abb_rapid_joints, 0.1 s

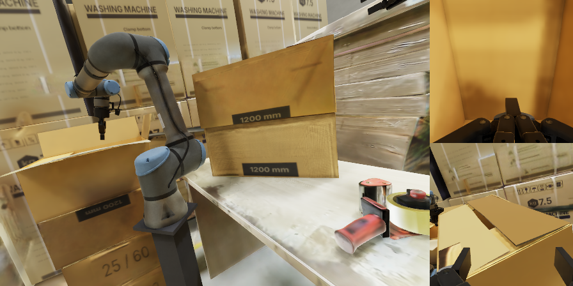R joints -56 -77 -84 -208 241 -170, 404 -210 583, 44 89 -14, 85 -46 -25, 87. L joints -18 -103 -85 -76 102 113, 260 1040 287, -18 16 -97, -66 -75 0, 0. Camera -464 44 353, 90 39 -20, 36 -91 -18
T_ROB_R: MoveAbsJ [-55.6,-76.5,-83.8,-208.4,240.9,-170.3], vmax, fine, tool0;
T_ROB_R: g_MoveTo 87.1;
T_ROB_L: MoveAbsJ [-18.1,-103.2,-84.6,-76.2,102.4,113.2], vmax, fine, tool0;
T_ROB_L: g_MoveTo 0.0;

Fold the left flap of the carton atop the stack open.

T_ROB_R: g_MoveTo 87.6;
T_ROB_L: MoveAbsJ [-18.7,-105.6,-92.1,-58.3,119.7,115.8], vmax, fine, tool0;
